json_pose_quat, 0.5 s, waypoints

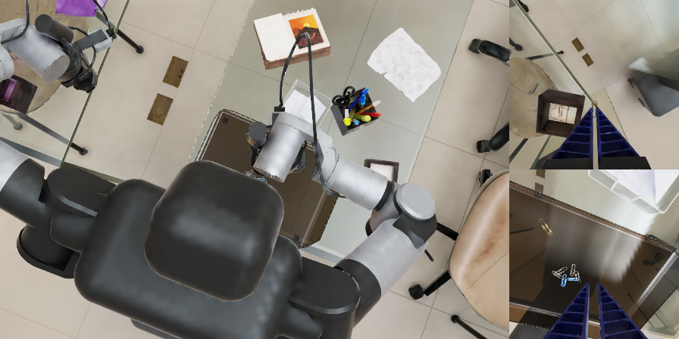R 231 -72 68, 1 1 -100, 35 -94 0, 14. L 276 429 71, 13 -10 -99, -54 -84 1, 7. Camera 109 -67 1408, 7 3 -100, 36 -93 -1
{"right": {"position": [0.231, -0.072, 0.068], "rotation": [0.003, -0.984, -0.179, -0.007], "gripper": 0.014}, "left": {"position": [0.276, 0.429, 0.071], "rotation": [0.030, 0.956, -0.281, 0.077], "gripper": 0.007}}

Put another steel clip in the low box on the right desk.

{"right": {"position": [0.219, -0.036, 0.030], "rotation": [0.001, -1.000, -0.020, -0.003]}, "left": {"position": [0.281, 0.495, 0.059], "rotation": [0.026, 0.952, -0.297, 0.075], "gripper": 0.005}}
